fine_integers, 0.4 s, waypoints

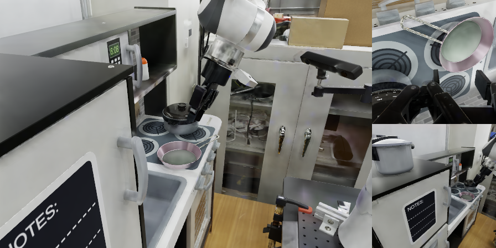R 464 -169 103, 34 32 -88, 9 92 37, 52. Camera 256 541 464, 28 -84 -46, -95 -31 0
46411,-16936,10265,2147,27592,5133,5174

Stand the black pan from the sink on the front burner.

42750,-16780,13897,2514,27794,4866,8825
